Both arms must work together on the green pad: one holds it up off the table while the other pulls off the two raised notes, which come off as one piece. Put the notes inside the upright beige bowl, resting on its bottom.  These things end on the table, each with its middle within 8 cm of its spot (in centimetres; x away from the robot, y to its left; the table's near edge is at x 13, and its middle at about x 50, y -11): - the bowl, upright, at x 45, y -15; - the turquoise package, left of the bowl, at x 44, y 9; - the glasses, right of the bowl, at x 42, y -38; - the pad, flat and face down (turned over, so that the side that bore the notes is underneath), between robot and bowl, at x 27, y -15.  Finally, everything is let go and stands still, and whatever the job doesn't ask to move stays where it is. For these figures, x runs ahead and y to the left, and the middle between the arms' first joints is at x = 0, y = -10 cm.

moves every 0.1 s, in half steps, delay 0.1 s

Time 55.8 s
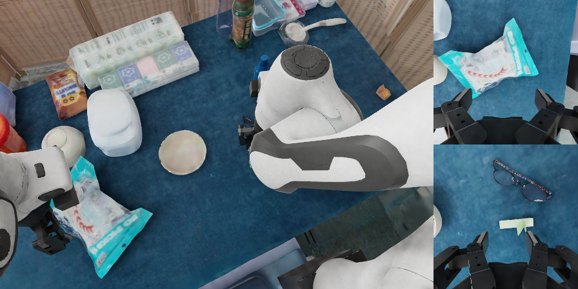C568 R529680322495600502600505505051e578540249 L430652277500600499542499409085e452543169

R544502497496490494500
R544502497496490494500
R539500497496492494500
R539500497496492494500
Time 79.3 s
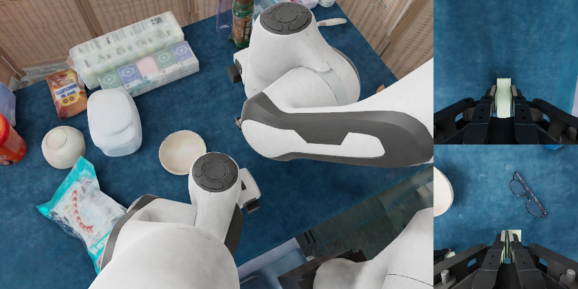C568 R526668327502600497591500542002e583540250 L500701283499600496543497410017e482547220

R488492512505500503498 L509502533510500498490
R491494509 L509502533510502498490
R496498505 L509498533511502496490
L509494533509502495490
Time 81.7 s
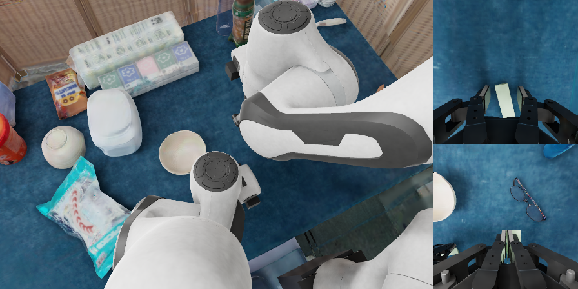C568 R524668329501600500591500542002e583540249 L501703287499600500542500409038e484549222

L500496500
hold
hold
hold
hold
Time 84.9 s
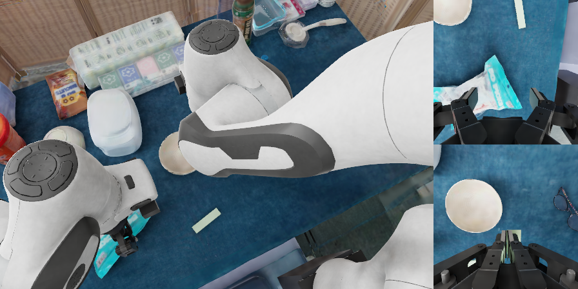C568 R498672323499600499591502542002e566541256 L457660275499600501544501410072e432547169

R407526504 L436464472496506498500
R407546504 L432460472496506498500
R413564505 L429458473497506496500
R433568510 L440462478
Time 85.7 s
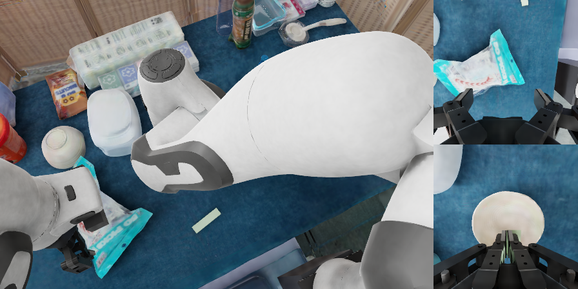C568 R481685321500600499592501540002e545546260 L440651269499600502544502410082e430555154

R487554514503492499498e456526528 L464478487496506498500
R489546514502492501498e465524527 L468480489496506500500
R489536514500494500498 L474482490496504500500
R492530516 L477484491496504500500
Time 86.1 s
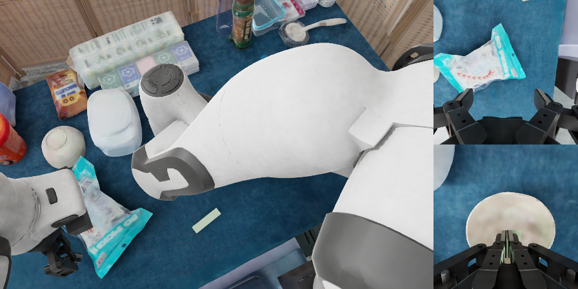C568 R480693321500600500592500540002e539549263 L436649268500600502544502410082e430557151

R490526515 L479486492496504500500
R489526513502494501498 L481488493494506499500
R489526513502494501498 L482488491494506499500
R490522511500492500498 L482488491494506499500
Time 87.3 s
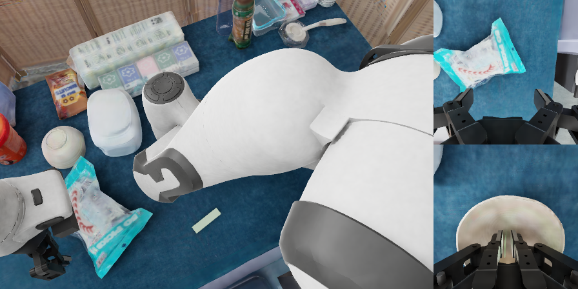C568 R480699322501600500592499540011e535552265 L433647267500600501542501409082e430557149

R493508510500494500500
R494506508 L504500500
R497504505 L504502500
L504502500
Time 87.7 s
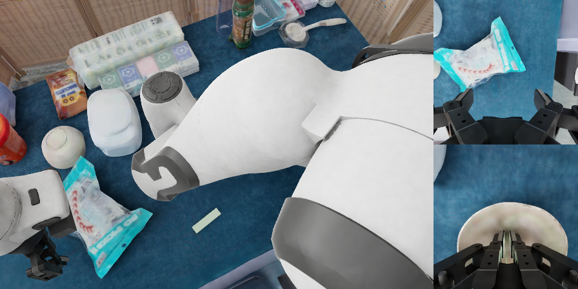C568 R479700323501600500591499542009e534553266 L432647267500600500542501409082e430557149

hold
R502496496
R502496496
R502496496499500502513
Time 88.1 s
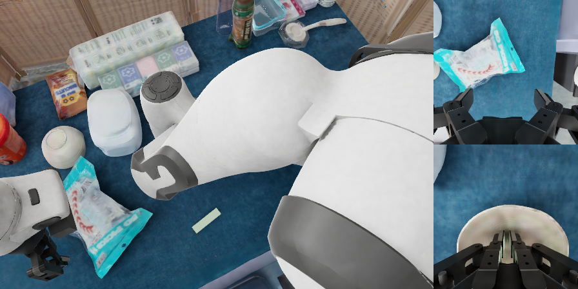C568 R479701323501600500591499542009e533554266 L433647267500600500542500409082e430557149

R502496496499500502513
R501496498500500500510
R503496499
R501496498
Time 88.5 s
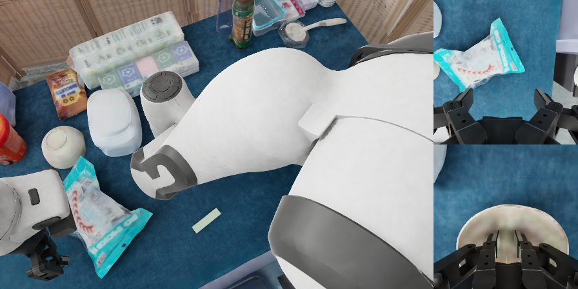C568 R479701323500600500591500542022e533554266 L433647267500600500542500409082e430557149

R503496499
R501496498
R501496498
R501496498
R503496499
R503496499
R504498497
R504498497
R504500497
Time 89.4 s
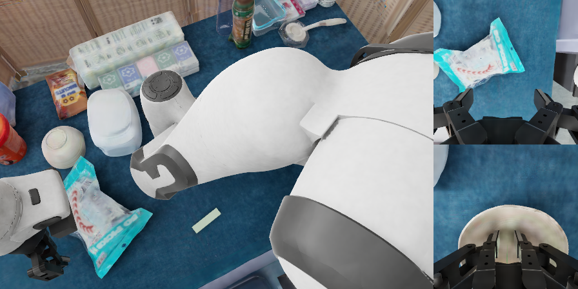C568 R479700323500600500591500542022e533553266 L433647267500600500542500409082e430557150

R504500497
R504500497
R504500497
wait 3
R500484500
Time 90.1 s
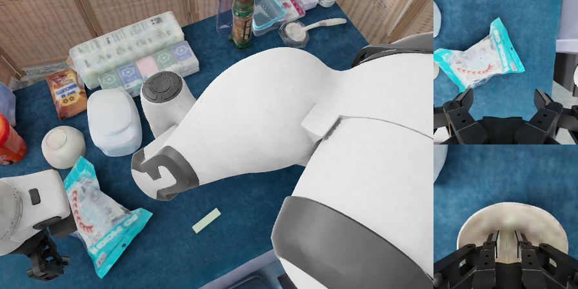C568 R479700323500600500590500543022e534553266 L433647267500600500542500409082e430557150

R502468501
R502436501
R501410498
R502392496
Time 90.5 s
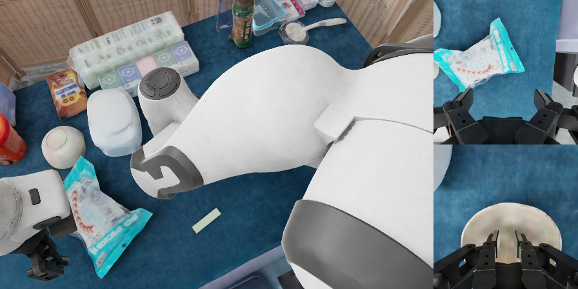C568 R479696323501600500590499543022e537551265 L433647267500600500542500409082e430557150

R503384495
R511380490499502502510
R521382488499502502510
R535388482497502501526
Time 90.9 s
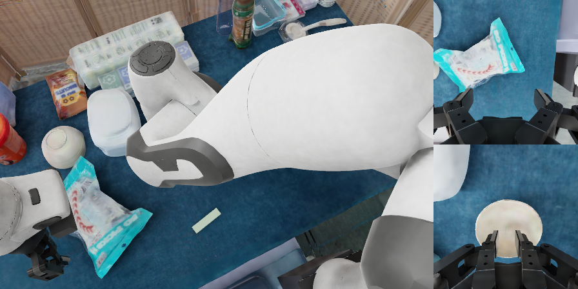C568 R479679324501600501590499543028e548545260 L433647267500600500542500409082e430557150

R546392478497502501518
R550402475499500502531
R549410477499500502522
R544424477499500502524
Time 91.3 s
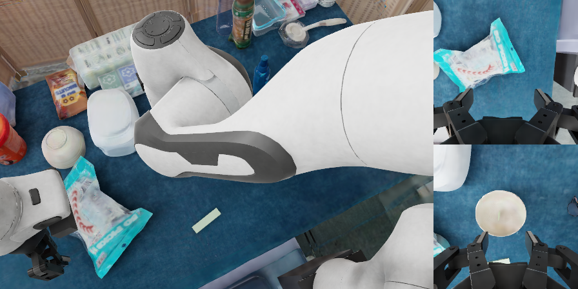C568 R486662321501600500590499543060e564541255 L433647267500600500542500409082e430557150

R540432481499502502515
R533446487499502502515
R528454491499502502507
R522466495500500500509
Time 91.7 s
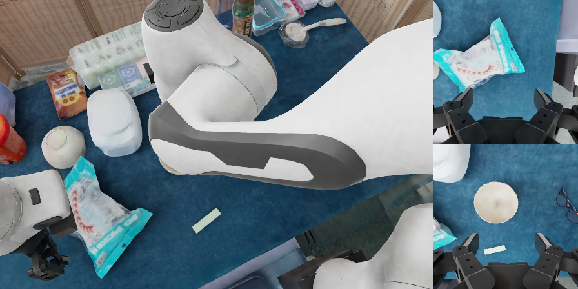C568 R490653319500600500590500543079e574540251 L433647267500600500542500409082e430557150

R517474497
R510486498
R506492501
R504498502
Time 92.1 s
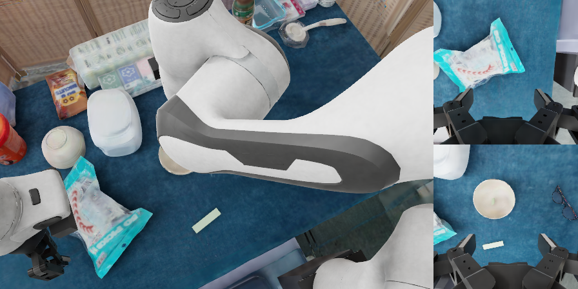C568 R492650318500600500590500543085e578540249 L433647267500600500542500409082e430557150

R503498504
R503498504
R502498505
R500498504
hold
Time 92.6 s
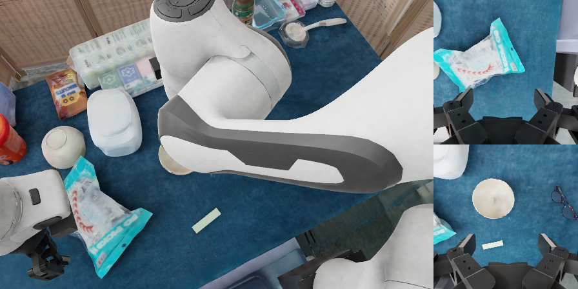C568 R493650318500600500591500542085e579540249 L433647267500600500542500409082e430557150

hold
hold
hold
hold
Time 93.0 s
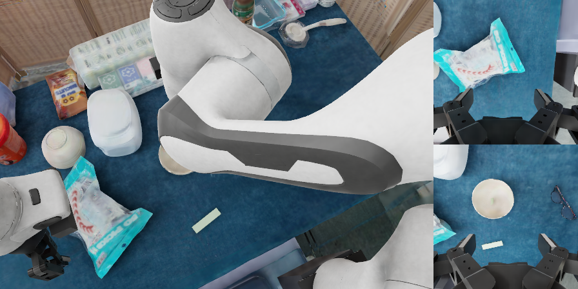C568 R493650318500600500590500543085e578540249 L433647267500600500542500409082e430557150

hold
hold
hold
hold
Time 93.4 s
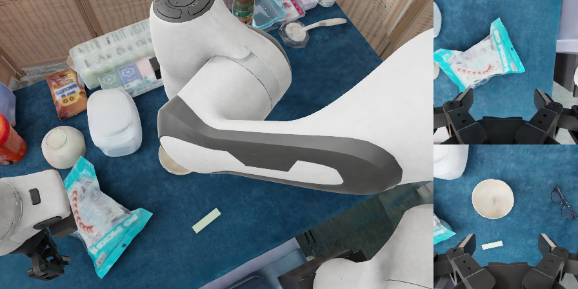C568 R493649318500600500590500543085e578540249 L433647267500600500542500409082e430557150

hold
hold
hold
hold
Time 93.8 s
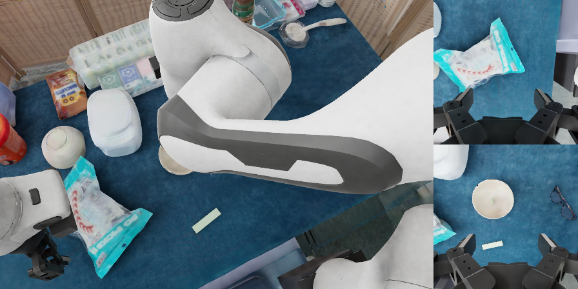C568 R493649318500600500590500543085e578540249 L433647267500600500542500409082e430557150

hold
hold
hold
hold
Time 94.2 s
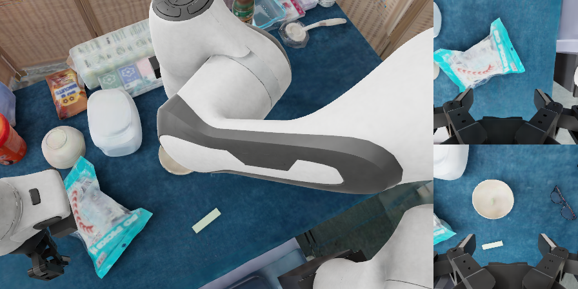C568 R493649318500600500590500543085e578540249 L433647267500600500542500409082e430557150

done
